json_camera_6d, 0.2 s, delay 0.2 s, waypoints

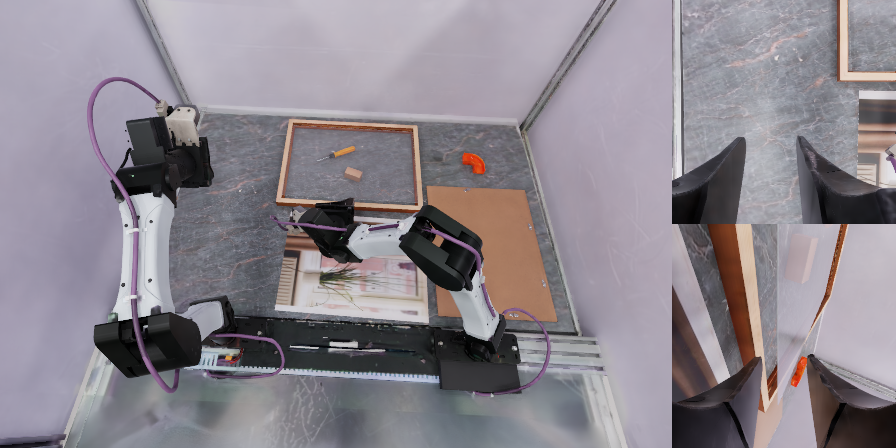R 35 -49 987, 6 -56 82, 2 -82 -57, 33. L -302 -117 792, 3 -35 93, 100 5 -2, 37. Camera 910, 1 -48 -88
{"right": {"position": [0.035, -0.049, 0.987], "rotation": [-0.998, -0.048, 0.041, 0.017, -0.824, -0.566], "gripper": 0.033}, "left": {"position": [-0.302, -0.117, 0.792], "rotation": [0.037, -0.934, -0.355, 0.999, 0.046, -0.016], "gripper": 0.037}}

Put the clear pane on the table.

{"right": {"position": [0.033, -0.050, 0.990], "rotation": [-0.998, -0.046, 0.036, 0.017, -0.820, -0.573], "gripper": 0.032}, "left": {"position": [-0.301, -0.118, 0.791], "rotation": [0.032, -0.935, -0.352, 0.999, 0.043, -0.023], "gripper": 0.036}}
